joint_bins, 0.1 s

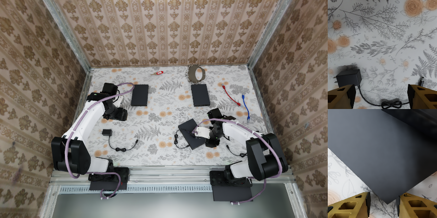R joints 17 81 36 -41 -9 -61, 194 -212 22, 2 16 -99, 99 -16 -1, 29. L joints -10 78 63 -62 0 0, 268 274 141, 21 -2 -98, -11 -99 0, 56. Camera -161 -9 975, 50 5 -86, 4 -100 -3

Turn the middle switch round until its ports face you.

141 125 126 131 131 153 80 128 128 128 128 128 128 155
